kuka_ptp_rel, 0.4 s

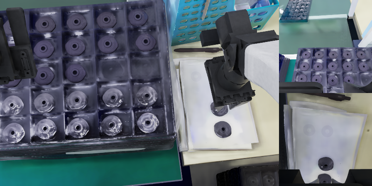R joints 4 104 59 -42 0 0, 269 -193 90, 5 0 -100, 6 -100 0, 26. L joints -1 71 72 -41 -1 1, 337 211 334, 77 1 -64, -1 -100 -3, 73. Camera 97 19 848, 29 -3 -96, -11 -99 0

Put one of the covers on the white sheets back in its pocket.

R: PTP_REL {A1 -0.08, A2 1.79, A3 1.93, A4 0.12, A5 -0.01, A6 -0.42}
R: GRIP(26.0)
